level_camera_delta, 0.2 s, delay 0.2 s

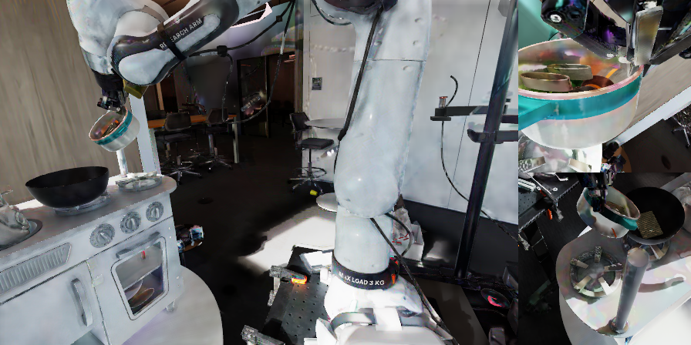R -398 33 744, -32 67 66, 23 -63 75, 6. Camera 274, -1 30 95, 100 4 0

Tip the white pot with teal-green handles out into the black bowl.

R453499453523493481494
